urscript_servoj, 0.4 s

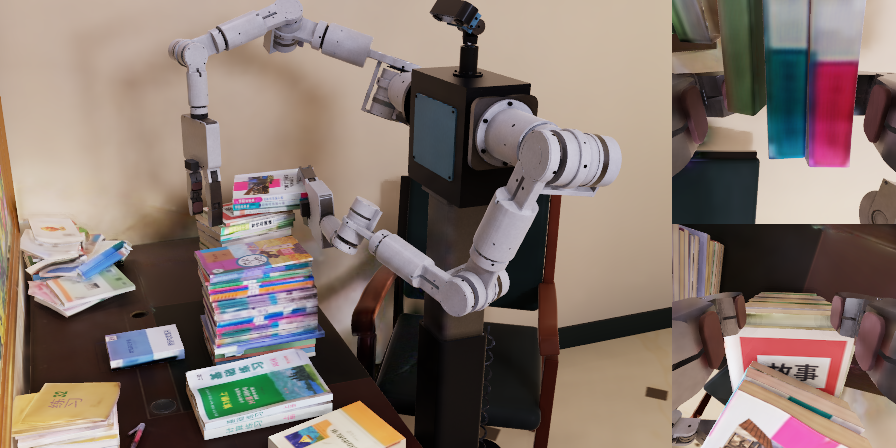R joints 20 64 130 52 -48 72 -4, 572 -414 276, 0 0 -100, 23 -97 0, 101. L joints -99 -111 155 -82 -64 32 -33, 280 -426 319, -9 -100 0, 4 -1 100, 36. Camera 951 1674 1018, -32 -88 -34, -94 35 0
servoj([0.3541, 1.1155, 2.2644, 0.9149, -0.8459, 1.2603, -0.0764]) # right
rq_move(0) # right
servoj([-1.7263, -1.9350, 2.7097, -1.4367, -1.1210, 0.5506, -0.5816]) # left
rq_move(164) # left

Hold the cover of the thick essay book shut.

servoj([0.3698, 1.1064, 2.2595, 0.9388, -0.8495, 1.2595, -0.0645]) # right
servoj([-1.7679, -1.7880, 2.6877, -1.6670, -1.0945, 0.6381, -0.7083]) # left
rq_move(193) # left
